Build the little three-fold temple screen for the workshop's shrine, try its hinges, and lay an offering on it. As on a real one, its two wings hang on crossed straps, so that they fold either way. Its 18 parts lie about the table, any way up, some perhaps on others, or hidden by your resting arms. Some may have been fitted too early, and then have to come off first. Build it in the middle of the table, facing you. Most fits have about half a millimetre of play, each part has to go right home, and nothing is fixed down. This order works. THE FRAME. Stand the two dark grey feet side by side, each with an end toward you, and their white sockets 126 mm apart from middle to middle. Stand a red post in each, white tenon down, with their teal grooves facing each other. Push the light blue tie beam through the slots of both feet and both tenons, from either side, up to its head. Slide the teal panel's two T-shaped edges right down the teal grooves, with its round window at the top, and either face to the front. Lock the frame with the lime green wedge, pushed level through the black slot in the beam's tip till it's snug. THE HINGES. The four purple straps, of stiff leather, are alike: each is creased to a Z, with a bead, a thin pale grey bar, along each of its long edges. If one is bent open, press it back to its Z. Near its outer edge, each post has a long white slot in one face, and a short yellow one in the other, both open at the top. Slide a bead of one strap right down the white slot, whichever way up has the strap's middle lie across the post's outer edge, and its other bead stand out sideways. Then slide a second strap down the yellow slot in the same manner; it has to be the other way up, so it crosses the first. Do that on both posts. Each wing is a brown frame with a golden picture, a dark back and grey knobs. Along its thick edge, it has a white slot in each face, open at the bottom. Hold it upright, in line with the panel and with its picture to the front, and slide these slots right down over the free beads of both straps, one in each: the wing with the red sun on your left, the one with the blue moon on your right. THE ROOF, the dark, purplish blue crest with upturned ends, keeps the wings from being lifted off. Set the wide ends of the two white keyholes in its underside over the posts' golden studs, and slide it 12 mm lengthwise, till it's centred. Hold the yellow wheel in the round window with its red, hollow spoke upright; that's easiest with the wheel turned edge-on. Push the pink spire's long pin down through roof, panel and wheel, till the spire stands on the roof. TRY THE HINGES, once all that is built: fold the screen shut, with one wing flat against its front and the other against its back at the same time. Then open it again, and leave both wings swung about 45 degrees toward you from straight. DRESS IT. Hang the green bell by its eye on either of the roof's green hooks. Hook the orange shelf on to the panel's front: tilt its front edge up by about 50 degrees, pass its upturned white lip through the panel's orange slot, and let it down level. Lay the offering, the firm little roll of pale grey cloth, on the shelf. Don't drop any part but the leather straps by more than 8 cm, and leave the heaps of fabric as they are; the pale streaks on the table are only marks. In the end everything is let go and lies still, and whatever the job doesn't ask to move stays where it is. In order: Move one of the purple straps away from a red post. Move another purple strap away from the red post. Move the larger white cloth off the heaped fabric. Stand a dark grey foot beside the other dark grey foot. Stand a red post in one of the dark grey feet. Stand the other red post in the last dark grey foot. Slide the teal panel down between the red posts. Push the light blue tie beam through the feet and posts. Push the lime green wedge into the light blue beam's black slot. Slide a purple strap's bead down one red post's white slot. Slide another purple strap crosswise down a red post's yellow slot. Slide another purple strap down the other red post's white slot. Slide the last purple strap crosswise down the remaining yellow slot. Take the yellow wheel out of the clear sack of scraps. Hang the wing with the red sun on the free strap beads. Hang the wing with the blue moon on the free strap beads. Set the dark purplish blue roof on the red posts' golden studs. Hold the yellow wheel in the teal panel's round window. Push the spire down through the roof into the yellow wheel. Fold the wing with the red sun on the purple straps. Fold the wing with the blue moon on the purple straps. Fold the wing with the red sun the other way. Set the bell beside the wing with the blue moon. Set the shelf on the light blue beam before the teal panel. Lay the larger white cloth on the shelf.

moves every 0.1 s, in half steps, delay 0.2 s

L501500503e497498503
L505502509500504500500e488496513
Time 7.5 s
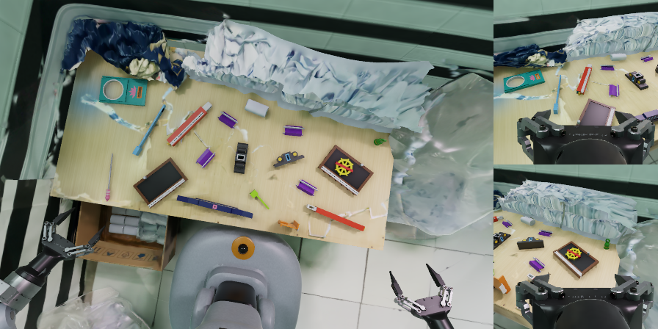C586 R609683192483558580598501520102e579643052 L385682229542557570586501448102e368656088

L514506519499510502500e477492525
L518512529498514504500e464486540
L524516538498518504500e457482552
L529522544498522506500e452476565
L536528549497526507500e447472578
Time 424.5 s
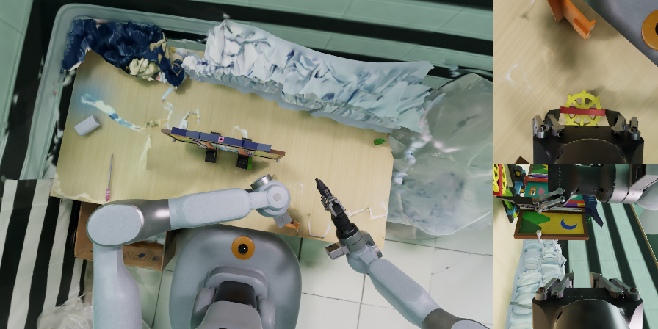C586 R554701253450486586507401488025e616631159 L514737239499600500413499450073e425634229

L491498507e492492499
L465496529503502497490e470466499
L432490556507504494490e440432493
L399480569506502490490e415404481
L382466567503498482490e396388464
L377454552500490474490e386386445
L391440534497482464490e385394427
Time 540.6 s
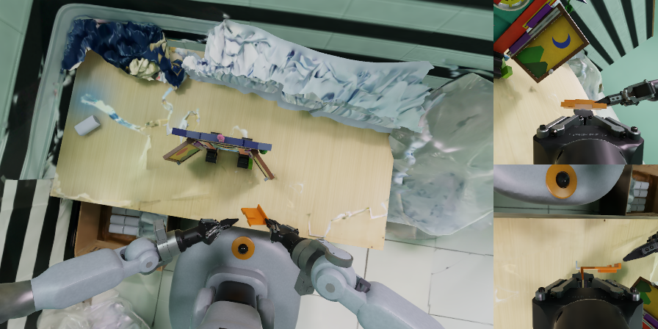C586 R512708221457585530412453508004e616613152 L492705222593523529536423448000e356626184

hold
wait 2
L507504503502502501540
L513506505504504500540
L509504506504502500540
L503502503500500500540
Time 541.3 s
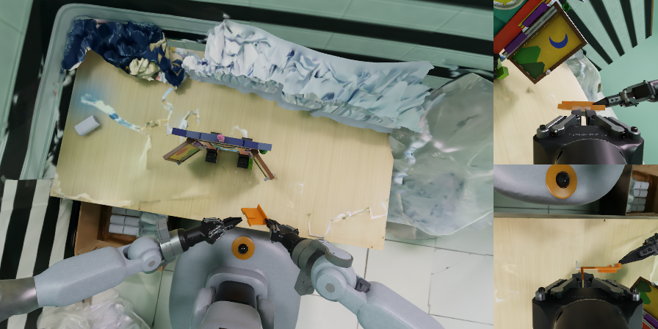C586 R512708221457585530412453508004e616613152 L494705222593523528535423446028e357627186

L511502505500500500540
L517504505500500500540
L517506505500500500530
L509504504500500500516
L509504506500500500506
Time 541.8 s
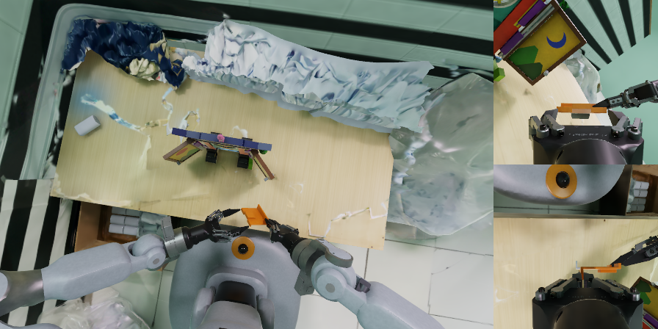C586 R512708221457585530412453508004e616613152 L497706223593523528535423446092e360628191

L509504506
L509502504
L509502504
L509502506
L509504506
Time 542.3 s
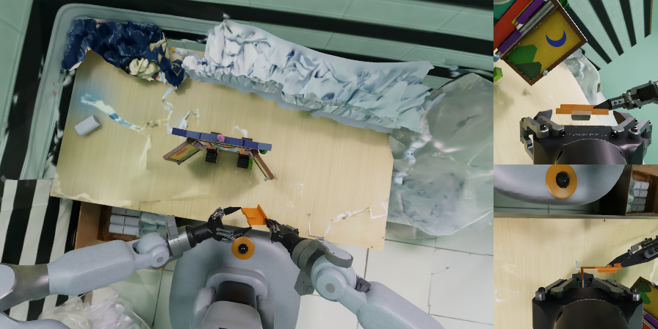C586 R512708221457585530412453508004e616613152 L499706224593523527534423446098e362628194

L505504504
L502502501502500501460
L499500502502500501460
L502500501500500500460
L502500501500500500460
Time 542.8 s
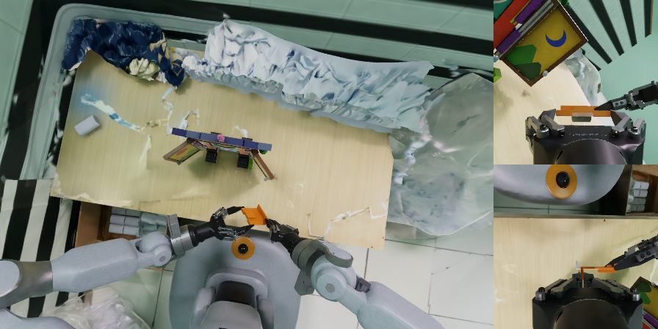C586 R512708221457585530412453508004e616613152 L500707224593523528535423446084e363629195

L500500500500500500460
L500498500500500500460
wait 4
R500500500500500500514
R500500500500500500513
R501498498500500500510
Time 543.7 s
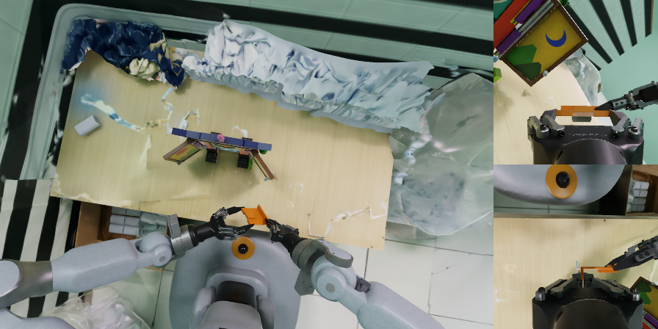C586 R512708221457585530412453508006e616613152 L500707224593523528535423446084e364629195

R503496499
R515470489
R530444480
R521456491
R506482502
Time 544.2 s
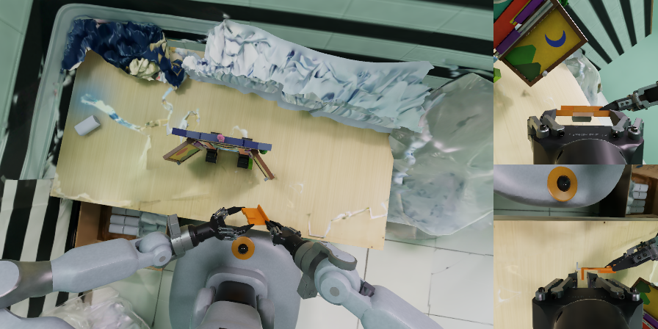C586 R515703218457586528412453509015e617613148 L500707224593523528535423446084e363628195

hold
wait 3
L496502500e498496499
L484502498501502503490e497484492
L465500495e490468483
L452496491502502505490e485458472
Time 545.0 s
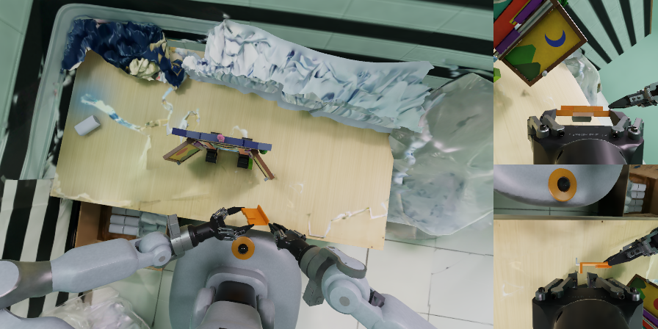C586 R516700219457585530412453508015e618613143 L499707224593523527535424445084e363626194

L443496487e482452465
L441490487e481452458
L440488484e480456453
L447482483498498499490e480460449
L455480484498496499490e481470451
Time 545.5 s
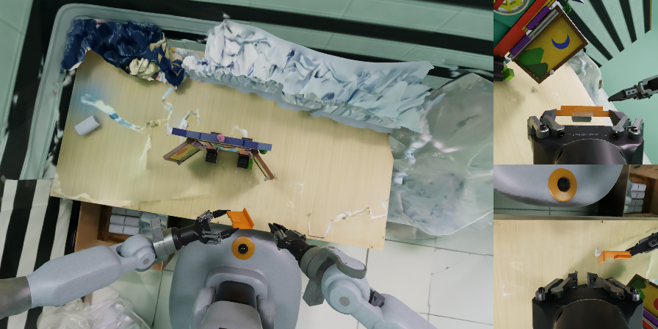C586 R516700218457585530412453508015e618613143 L485705221593525526536425444084e359617186

L464482483499496497490e485478457
L476484486498498495490e489486469
L487492490e492494482
L494496498e497498492
hold
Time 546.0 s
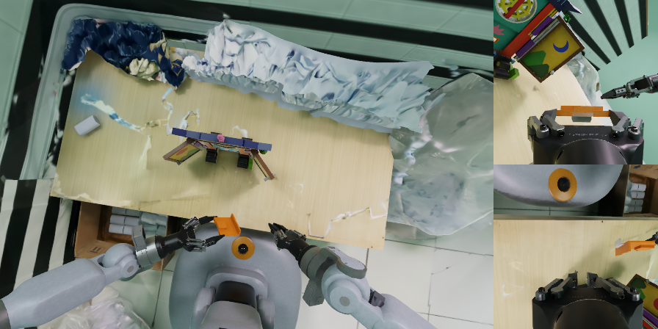C586 R516700218457585530412453508015e618613143 L477701217593523528535423446084e355611177

hold
hold
hold
L501500498502502501490e500500500
L504498495506506502490e503498503
L507496494512512503490e505496509
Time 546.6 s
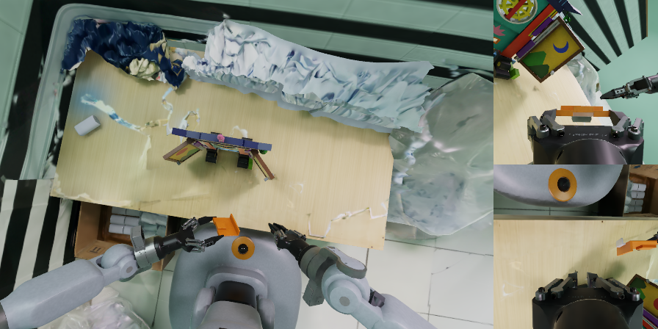C586 R516700218457585530412453508015e618613143 L477700217593523527535423446084e355611176

L510494491518518503490e507494514
L511494489524524505490e510492517
L513496484527530507490e513488521
L512498481531534508490e516486524
L512502477535538510490e519486527
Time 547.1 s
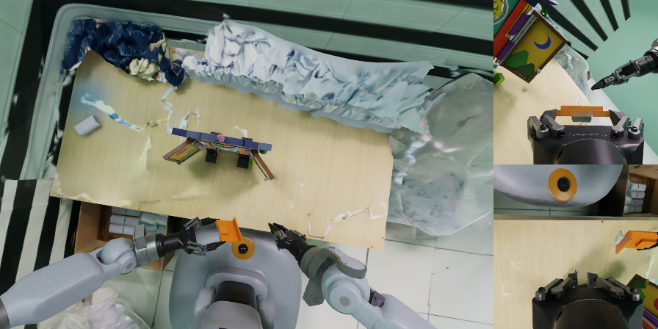C586 R516700218457585530412453508015e618613143 L480699213597523513525435428084e357609180

L509506473539544511490e522486531
L506514470540548512490e525488534
L500522474542552513490e526490537
L493528475542556513490e529492540
L485534483544558514490e533492541
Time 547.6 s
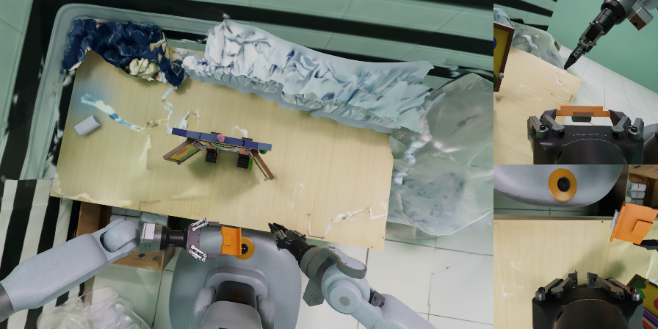C586 R516700218457585530412453508015e618613143 L482702203592534481493466406084e363606188

L480540492544558514490e535492542
L474546505543558515490e537496543
L469548518545560516490e537498543
L469548533545560516490e539500542
L471546551545558516490e541502543
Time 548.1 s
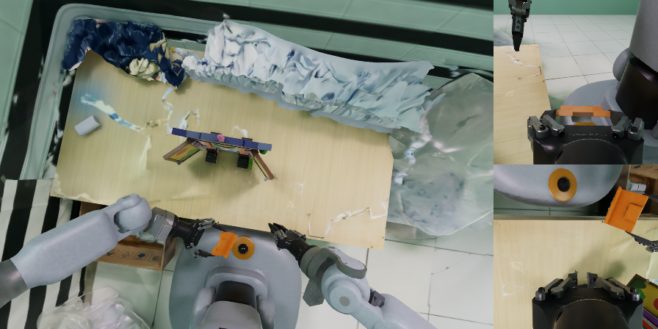C586 R516700218457585530412453508015e618613143 L475713199566560455444499417084e372605198

L475542567545556516490e542504541
L481536583545554516490e542508539
L490530593545550516490e541510538
L500520601543546515490e541512536
L508512607542544513490e540512534
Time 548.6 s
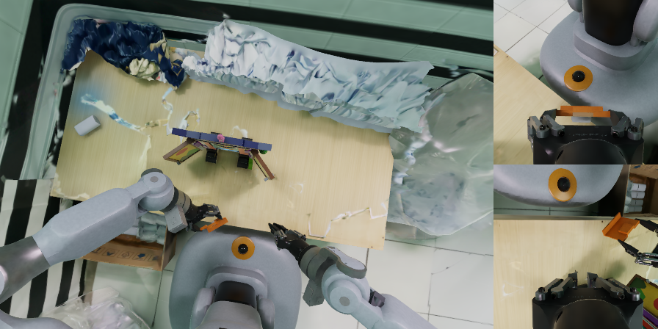C586 R516700218457585530412453508015e618613143 L466725216529587461409513460084e382606208

L517502613540540512490e539514531
L523494609539534511490e538514528
L531488605536530508490e535514525
L532484595533526509490e534514522
L535480588529522508490e530514521
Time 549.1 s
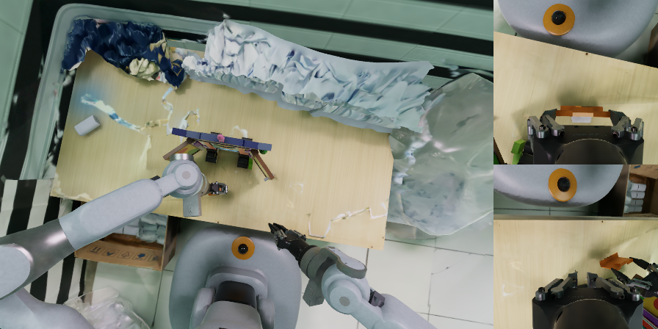C586 R516700218457585530412453508015e618613143 L468727245508599489400508499084e392609216

L536478577526518504490e527514518
L531478567522514505490e521512513
L527482550518512503490e519510512
L522486535513508501490e514506508
L511492520506504500490e507504505
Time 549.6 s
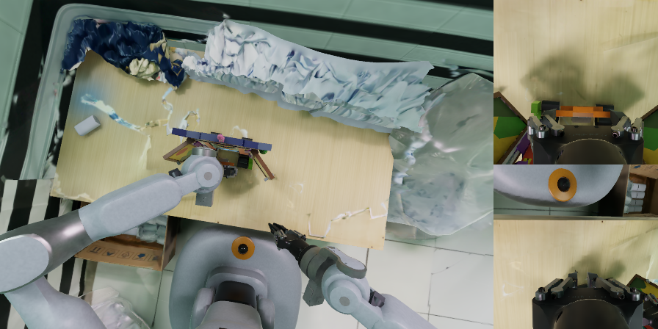C586 R516700218457585530412453508015e618613143 L475722264502599512401500516084e398611220

L507496509e506504502
L503500503
hold
hold
hold
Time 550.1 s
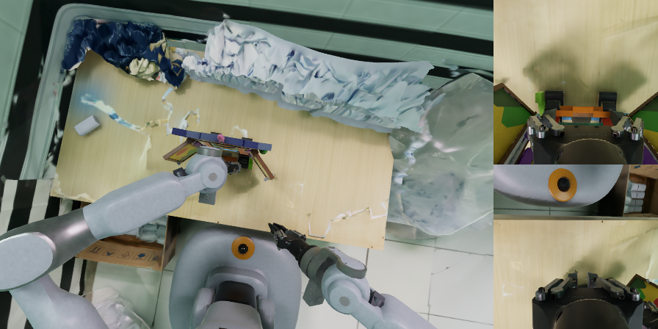C586 R516700218457585530412453508015e618613144 L476721266502599515401499517084e399612220

R493504495496500505500e499502502
R475512481485502516500e500504506
R453522466473506530500e499510513
R436524457461512542500e499516519
R427520457452520554500e499522523
R429510473447530561500e498526525
R442506500444540564500e498530527
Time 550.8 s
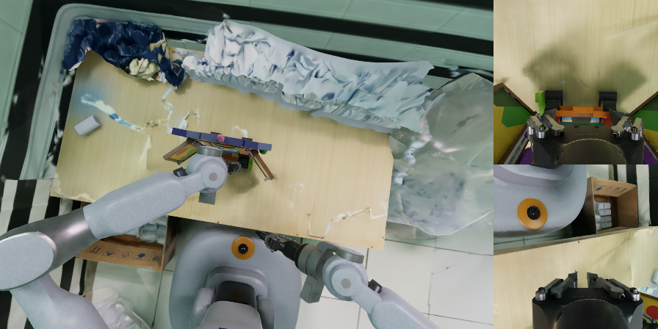C586 R501702210432572513433432530015e618616147 L477721266502599515402499517084e399612220

R463506532447550562500e497536529
R496520563448560559500e496538526
R528540585450566553500e497540524
R563568595455570542500e495542522
R589590590459568531500e495540517
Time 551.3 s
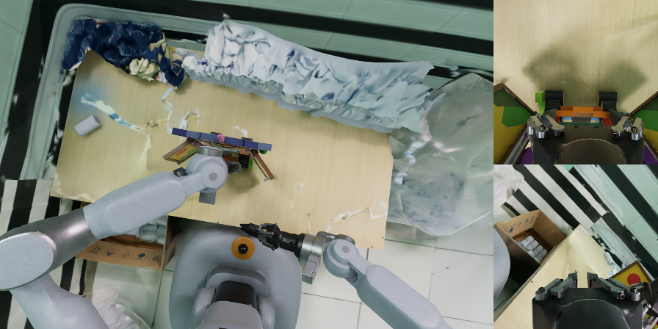C586 R494702222409530529505438578015e618624153 L477721266502599515402499517084e399612220

R602600572465564522500e496536516
R602598552472554515500e495530511
R583584529480540507500e496524509
R552554515488524502500e498514506
R519524501496508500500e498506504
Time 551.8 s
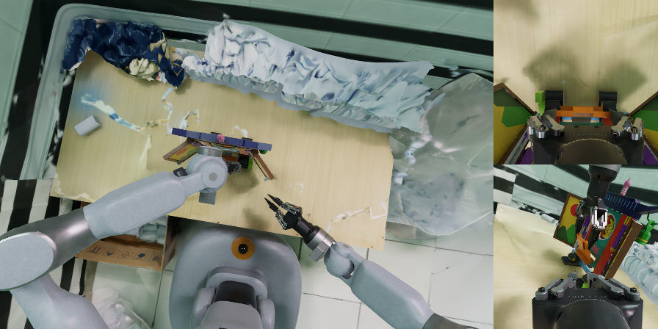C586 R518723240430526567558466574015e617632156 L477721266502599515402499517084e399612220

R504508500
R502504501
hold
hold
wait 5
L501500503497498501490
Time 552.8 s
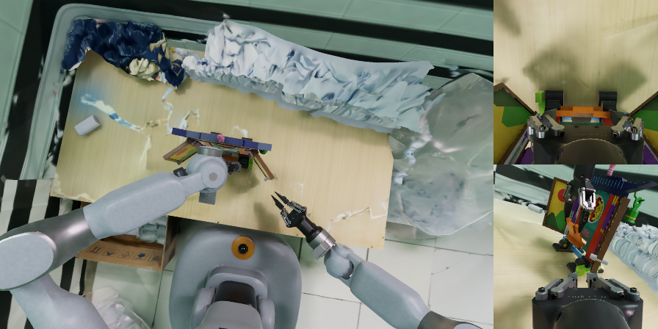C586 R520726240433528569561468573015e616634157 L477721266502599515402499517084e399612220

L502498505
L502498512
L500498511
L501500509
L502500505
L502500505
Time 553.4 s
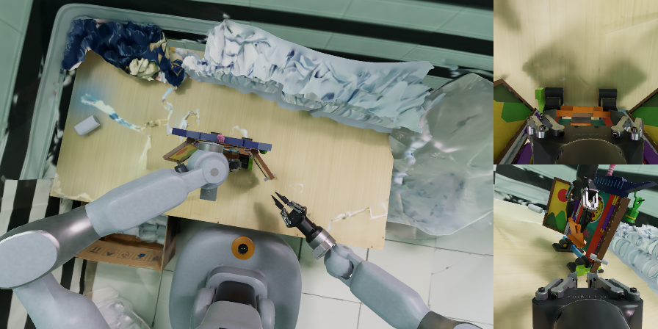C586 R520726240433528569561468573015e616634157 L477720269501599514401499517084e401612221

L503500508
L502500505
hold
hold
hold
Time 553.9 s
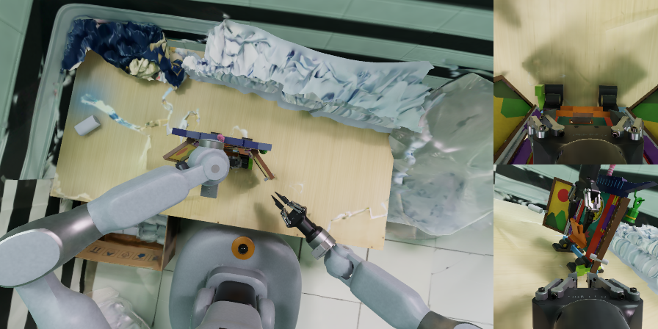C586 R520726240433528569561468573015e616634157 L477720270501599514401499517084e401612221

hold
L500500500
L499498502
L500498504503500499490
L500498506
L500498504
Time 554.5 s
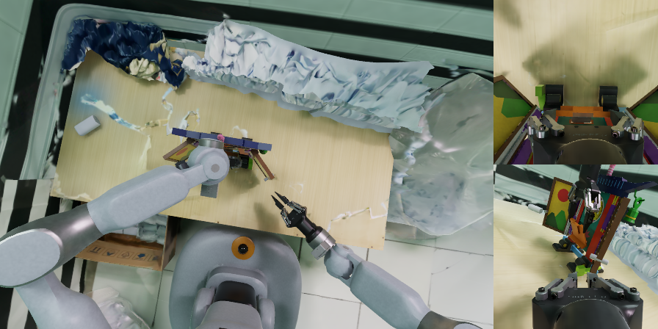C586 R520726240433528569561468573015e616634157 L478720270502599514401499517084e401612221

L500496506
L501496507
L501496507
L500498504507500499490
L499502502510500497490
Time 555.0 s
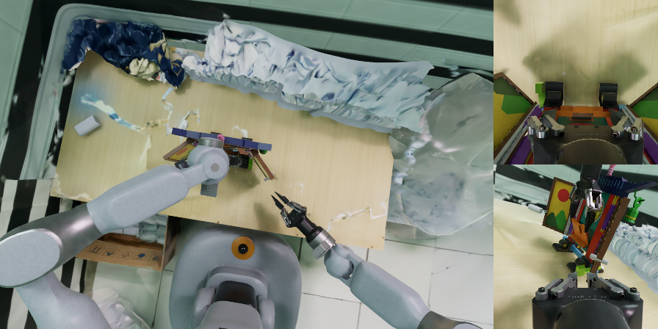C586 R520726240433528569561468573015e616634157 L478720271502599515401499517084e401612221

L499504493509502499490e491490494
L498504495509500499490e493490495
L498504495509500499490
L497504497510500497490
L498504495510500497490
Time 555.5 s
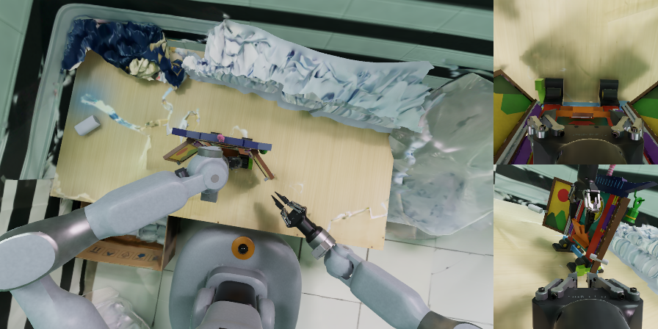C586 R520726240433528569561468573016e616634157 L478721272503597524401499517084e399611220

L498504495507500499490
L500504496507502499490
L499504497509500499490
L498504495510500497490
L498506495510500497490
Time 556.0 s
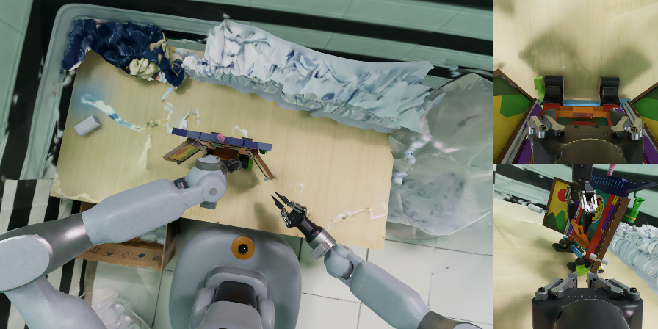C586 R520726240433528569561468573016e616634157 L478721271505595532401499517084e397612219

L498506495509500499490
L499506497509500499490
L499504497508500497490
L497504497508500497490
L497504497509500499490
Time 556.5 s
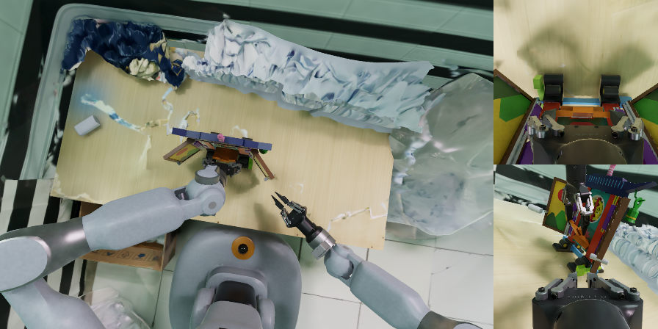C586 R520726240433528569561468573016e616634157 L478723271507592540401500517084e395613219

L500504496509500499490
L500506496509500499490
L497506497510500497490
L497504497510500497490
L498504495509500499490
